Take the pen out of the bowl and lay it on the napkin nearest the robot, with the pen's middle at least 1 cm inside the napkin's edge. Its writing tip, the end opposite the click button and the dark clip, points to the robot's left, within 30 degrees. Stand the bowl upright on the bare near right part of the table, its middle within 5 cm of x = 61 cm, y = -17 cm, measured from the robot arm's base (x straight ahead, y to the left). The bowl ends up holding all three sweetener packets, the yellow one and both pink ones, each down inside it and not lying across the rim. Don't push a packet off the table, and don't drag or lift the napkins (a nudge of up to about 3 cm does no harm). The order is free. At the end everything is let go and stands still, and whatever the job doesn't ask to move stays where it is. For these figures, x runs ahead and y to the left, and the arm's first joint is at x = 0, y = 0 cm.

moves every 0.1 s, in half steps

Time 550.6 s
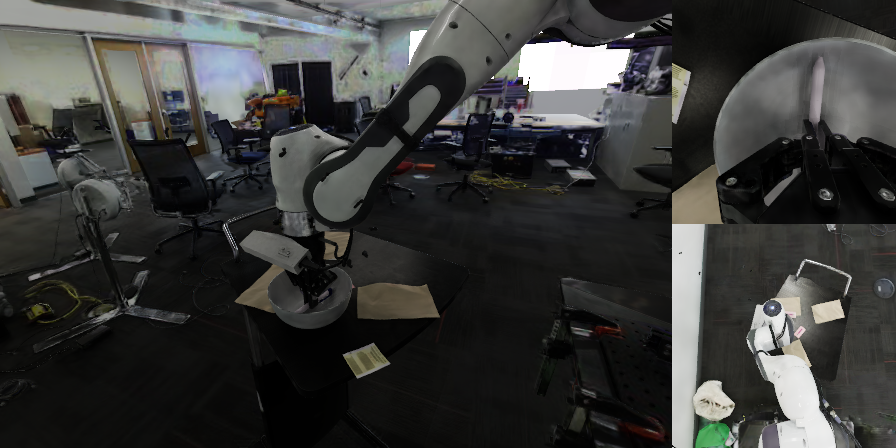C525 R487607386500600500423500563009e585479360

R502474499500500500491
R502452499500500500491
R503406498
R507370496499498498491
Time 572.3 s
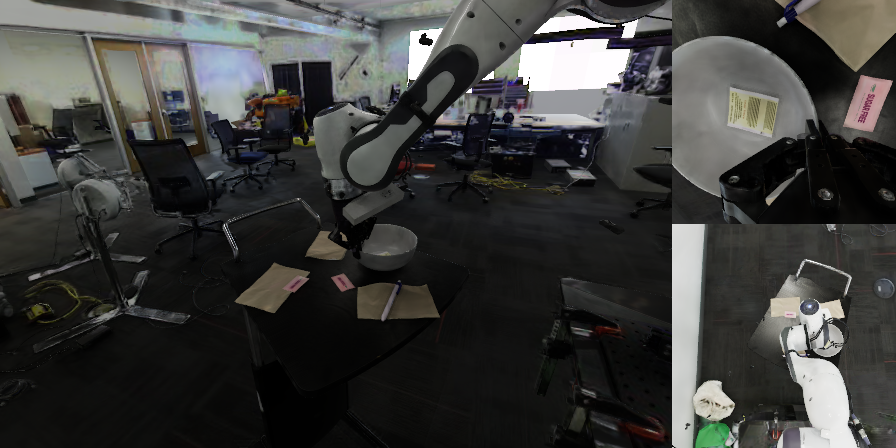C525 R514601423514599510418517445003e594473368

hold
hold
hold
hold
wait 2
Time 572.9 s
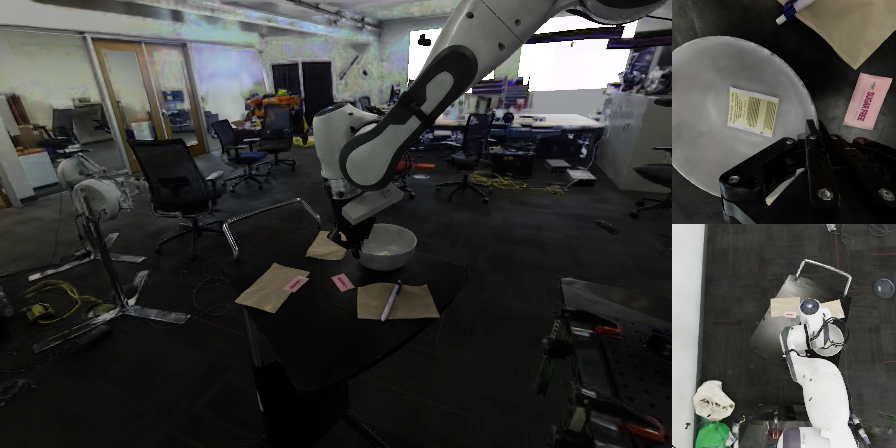C525 R514601423514599510418517445003e594474368

R502500499500500500540
R502500499500500500540
R498480497500500500540
R494458494500500500540
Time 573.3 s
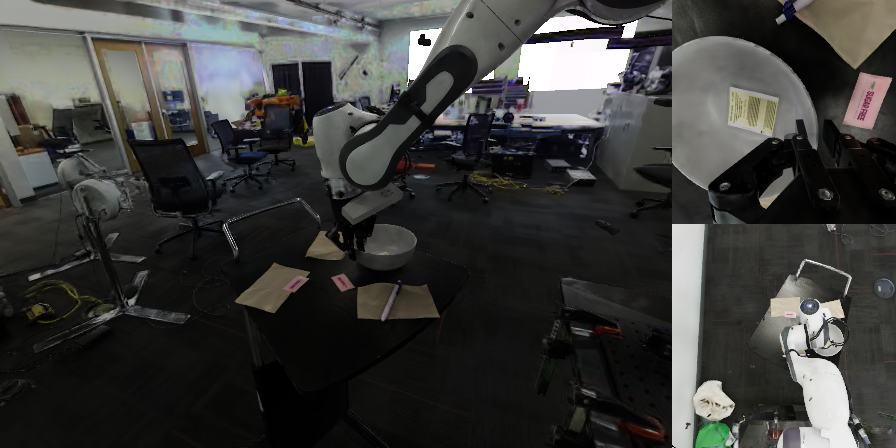C525 R513601424514599510418517445028e594473368

R489440488498478501540
R489428481497454502540
R491430471493430504540
R495436466491412505534
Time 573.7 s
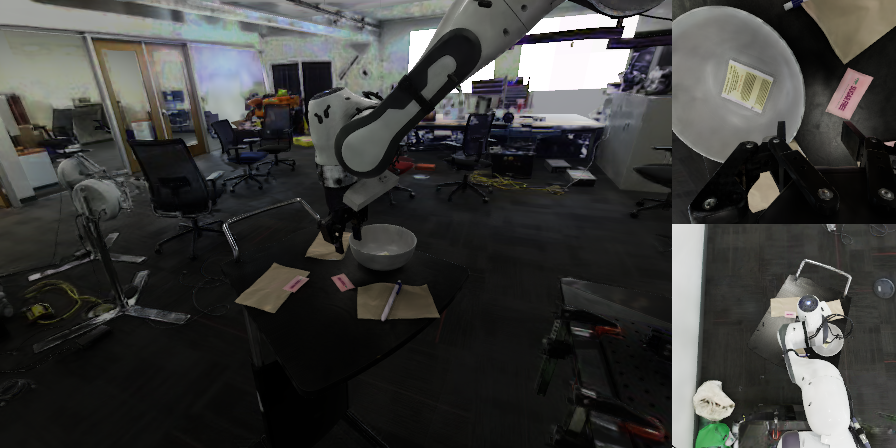C525 R508593422509599511433514427063e596471367

R500452463489402504525
R500462463489398504516
R496476461487396505507
R493484458487396505500
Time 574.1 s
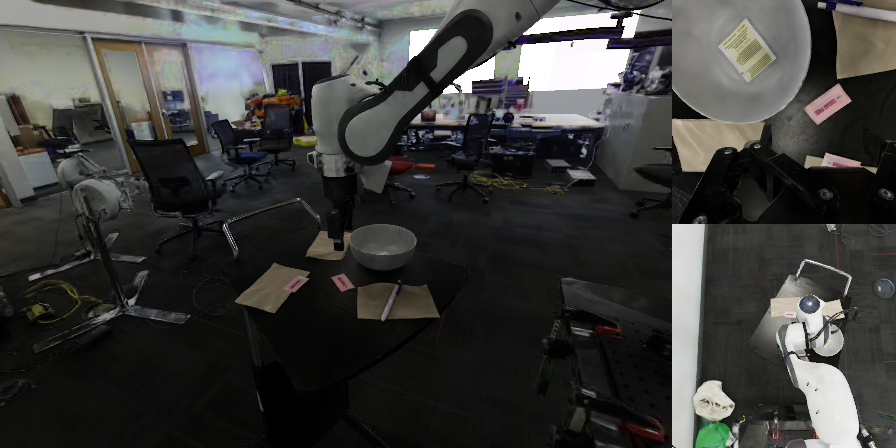C525 R506589418503600507479507402084e600468369

R489494456489400504500
R487500457489402504500
R487514461490416503500
R489526467491430500500
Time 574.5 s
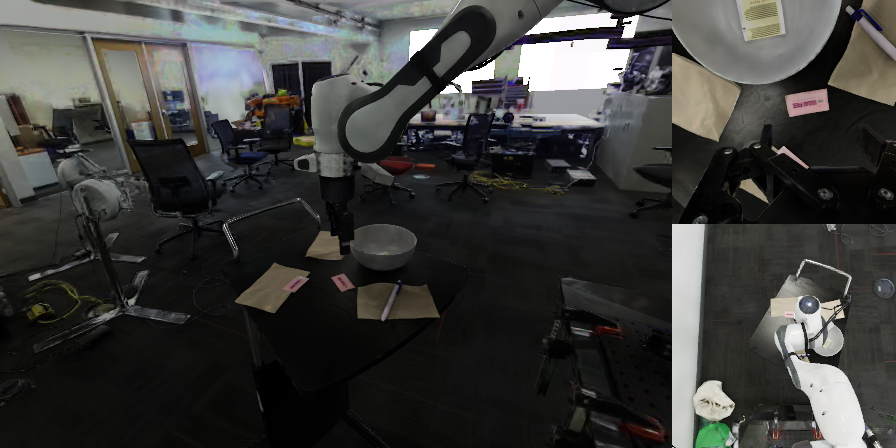C525 R503589412500600501527501404084e601469371

R494534481496456500500
R495538491498476501500
R496524500501488502500
R494512506502494503500
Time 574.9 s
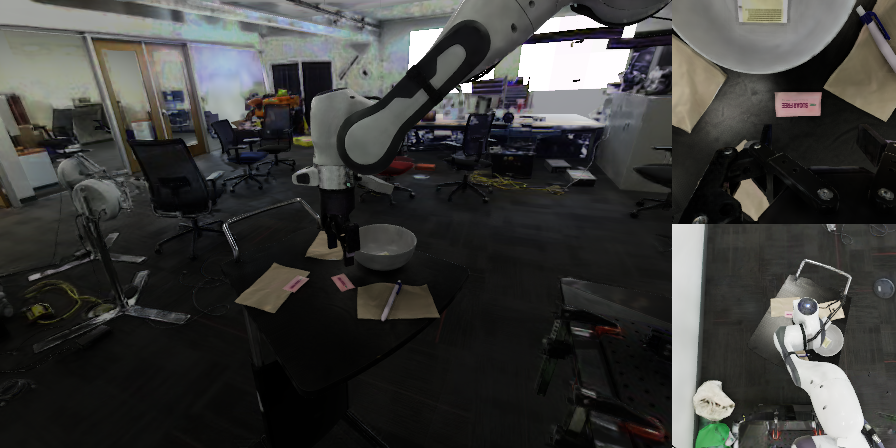C525 R503595409501600498540498408084e600471373

R493500508504496503500
R493494508
R493494508
R495494507
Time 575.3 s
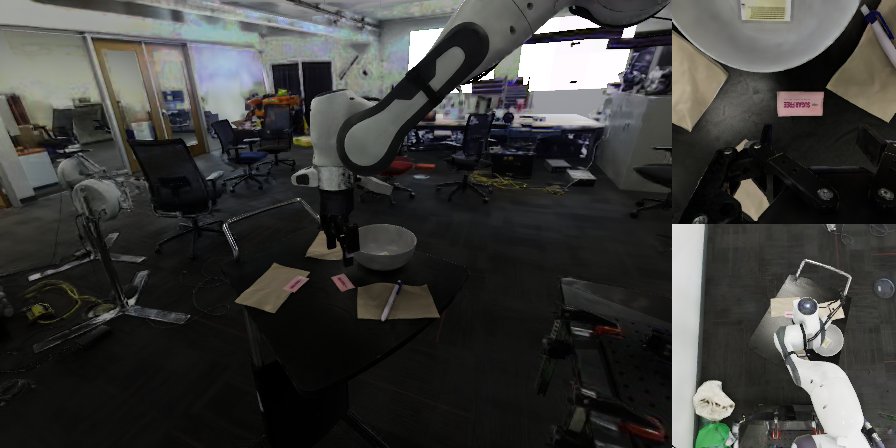C525 R503595410501600499541499409084e600472373

R496496505
R497498504
hold
hold
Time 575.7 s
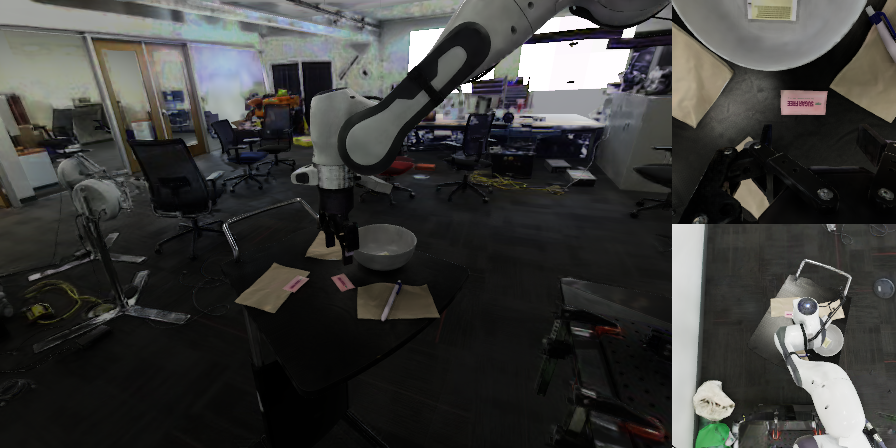C525 R502595411500600500542500409084e600472374

hold
hold
hold
hold
hold
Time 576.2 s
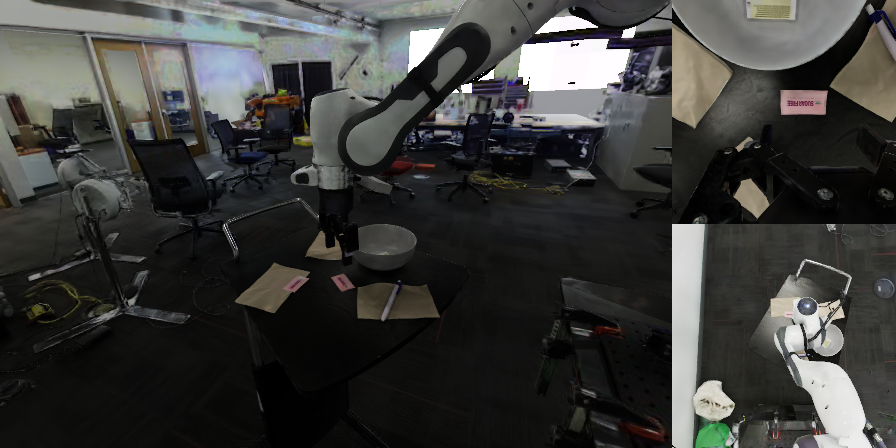C525 R502595410500600500541500409084e600472374

hold
R502518499
R503536501
R501568502
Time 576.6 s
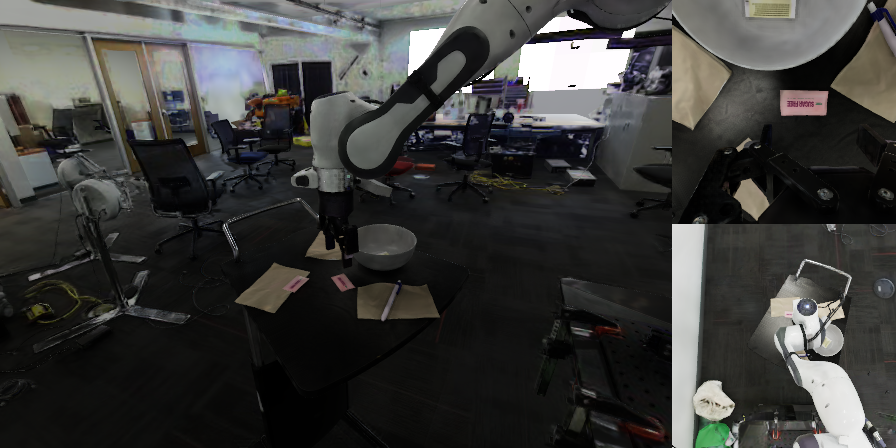C525 R502597410500600500541500409084e599473374

R502594503
R503594505
R501582506
R497554506
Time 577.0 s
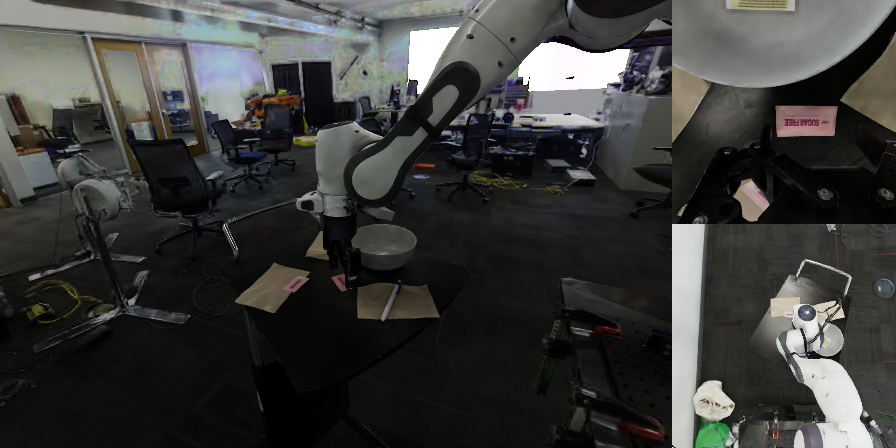C525 R504611410500600498541499409084e597479377

R493530508
R491512509
R491502509
R494500510
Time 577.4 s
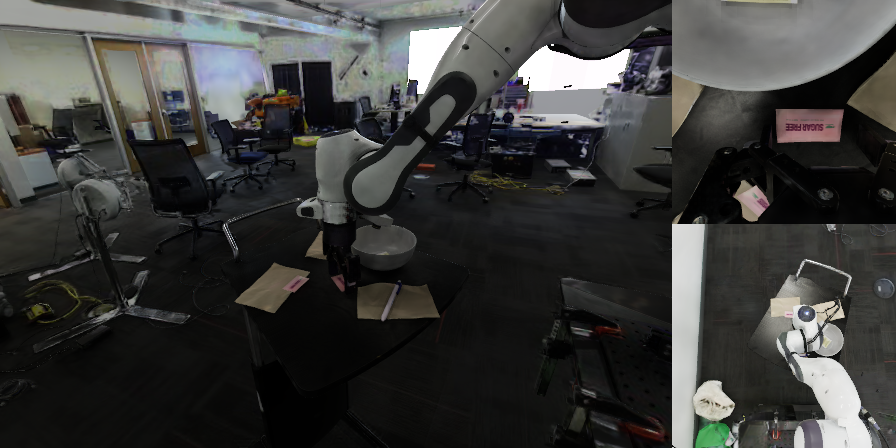C525 R503613410499600498541499409084e596481378

R496500509
R498502508
R499502507
R498502505
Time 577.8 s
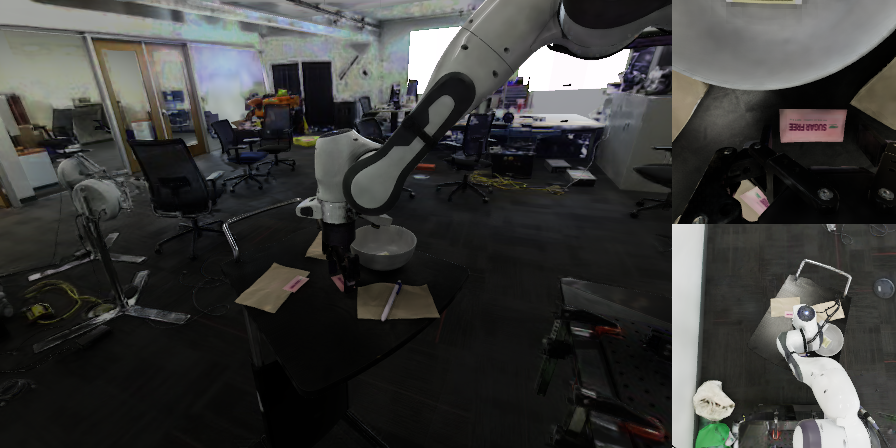C525 R503613411500600499541500409084e595481378

hold
hold
hold
hold
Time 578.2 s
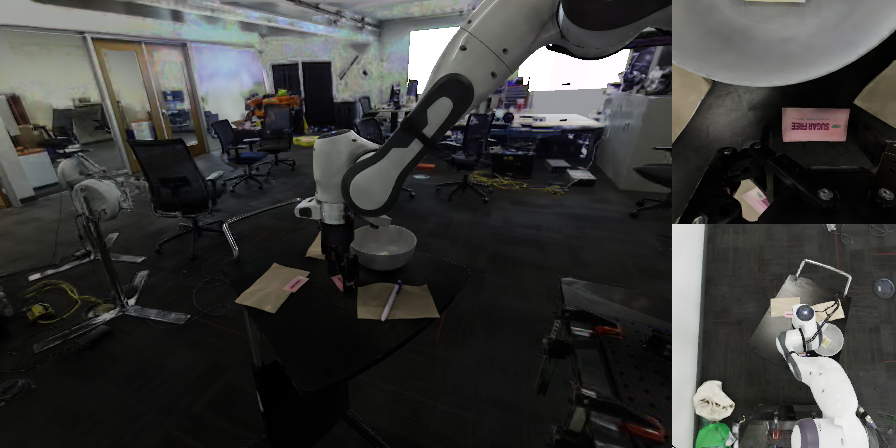C525 R502613411500600500541500409084e595481377

hold
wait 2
R501498497497500499460
R501498497497500499460
R503498496497500499460
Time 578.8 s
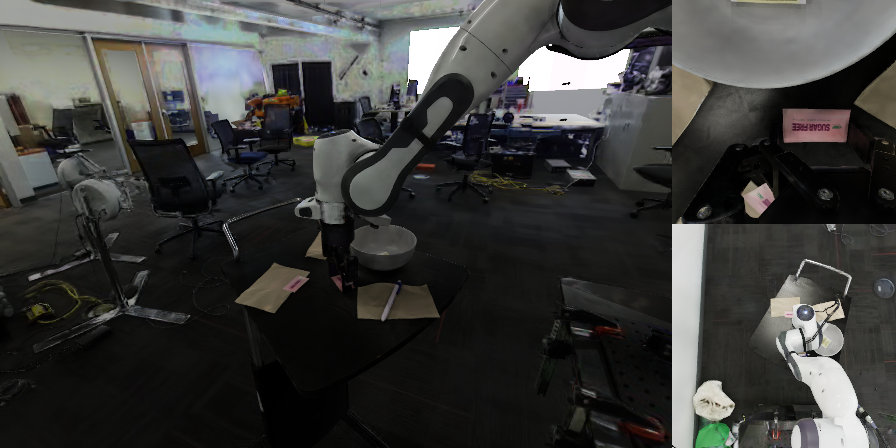C525 R502613411500600500541500409067e595481377

R501498497498500501460
R503502496498500501460
R503504498498500501460
R503482498498500501460
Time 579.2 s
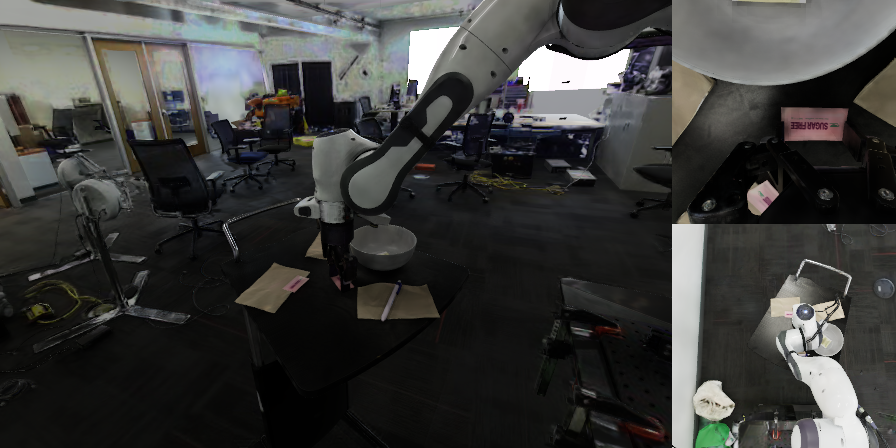C525 R502613411500600500541500409061e595481377

R503462498498500501460
R503410498
R505360497
R525330511
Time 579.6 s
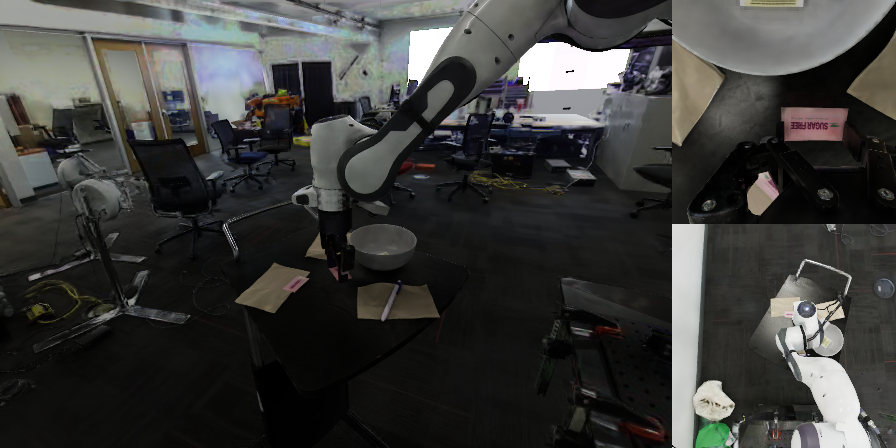C525 R501603412500600500539500408061e597477376

R549324526
R593368556
R631414578
R650472588
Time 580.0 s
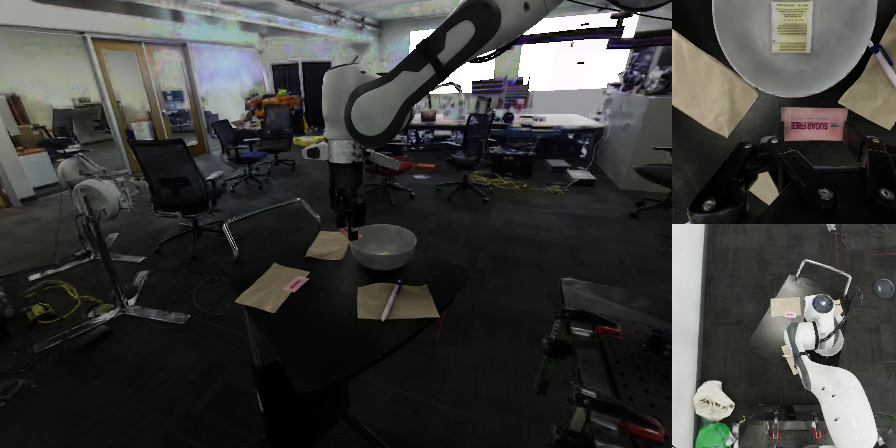C525 R511584422500600500539500408061e606467374

R653512589
R620560563
R582596541501494502490
R541608512502494503490
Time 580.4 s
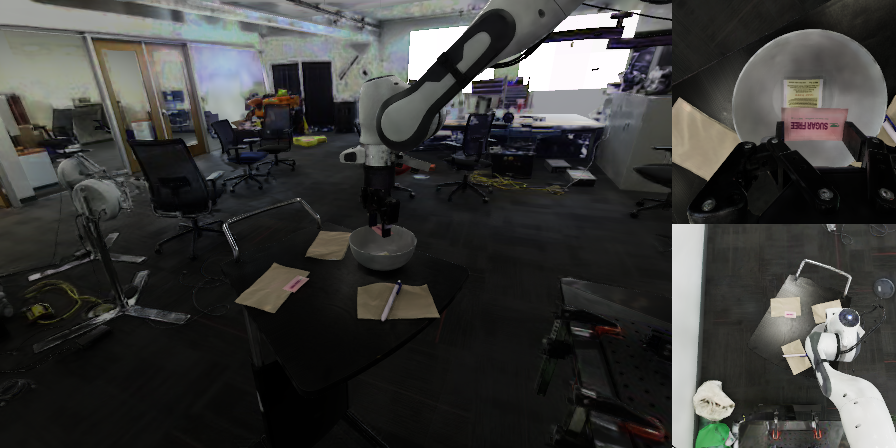C525 R529593434501600498538498408061e612466378

R512612498502494503490
R498588497504492503490
R494564501505492502490
R494532506505494502490
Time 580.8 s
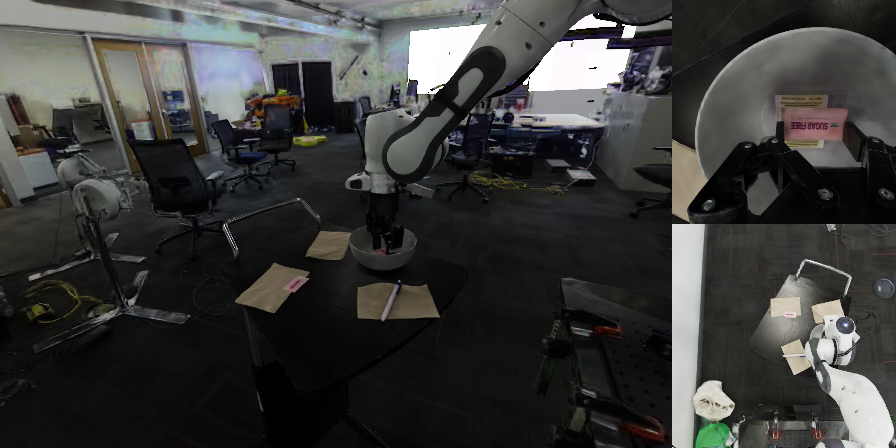C525 R531608432501600497539497408061e610471382

R492510511505494502490
R492496514506496503490
R492494514508496502490
R493494513507496501490
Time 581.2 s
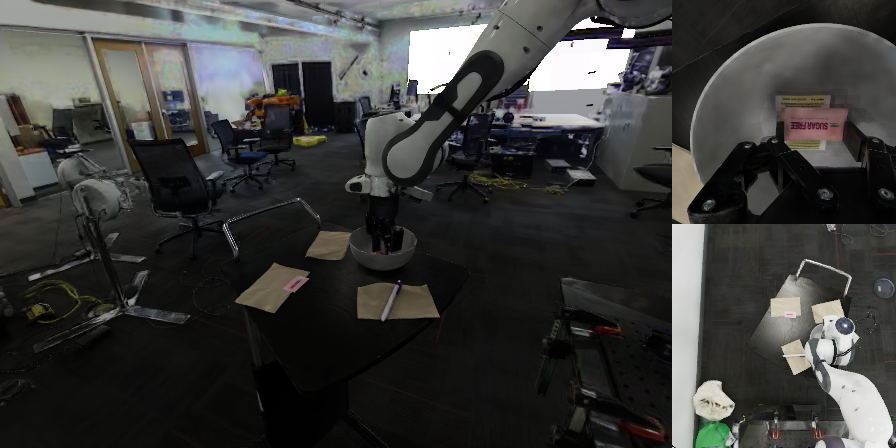C525 R531609432501600497539497408061e609472382

R495496512507496501490
R496496509505496502490
R497496504
hold
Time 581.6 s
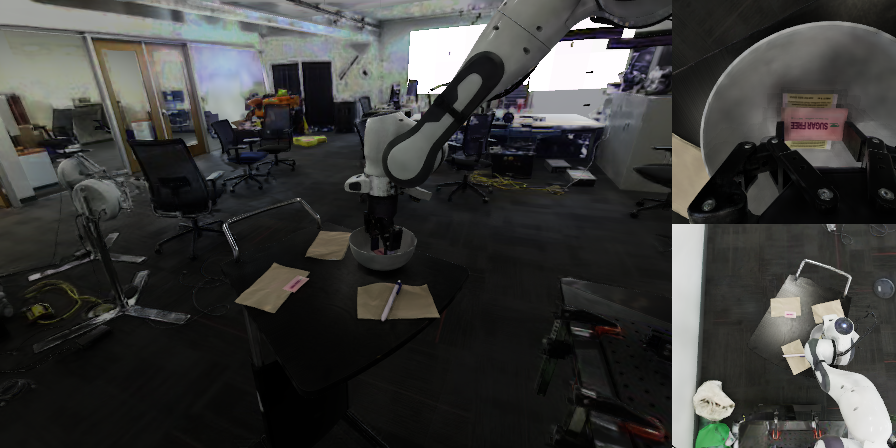C525 R530608434500600499541499409061e609472382

hold
hold
hold
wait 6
R503498498500500500514
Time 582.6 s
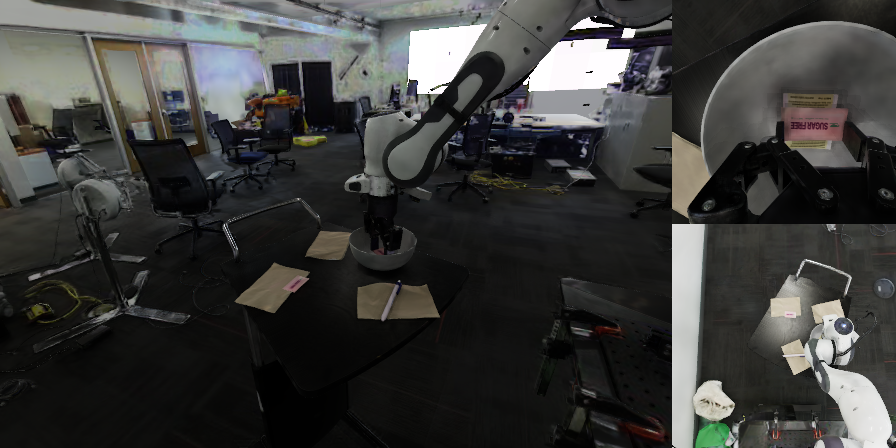C525 R530608434500600500541500409061e609472382

R502498499500500500513
R502476499500500500513
R500454500500500500506
R496418497500494500500
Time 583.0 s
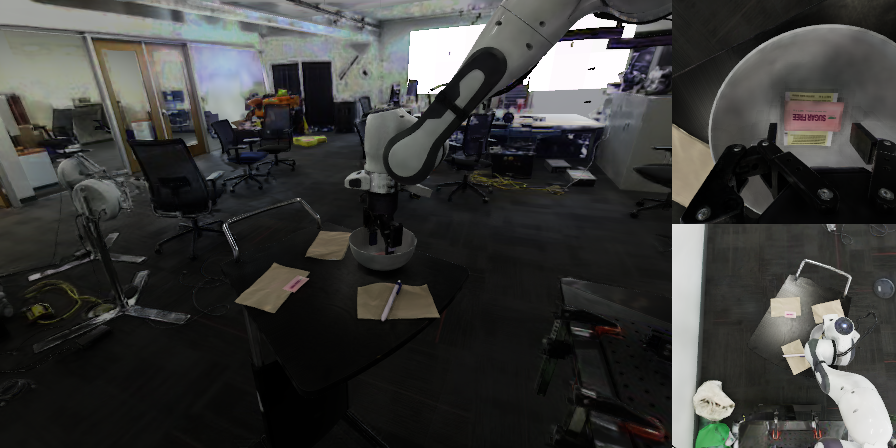C525 R529605435499600501541501409074e610470381

R492388491497488499500
R457400469495478498500
R424422451492470498500
R384460436492460498500
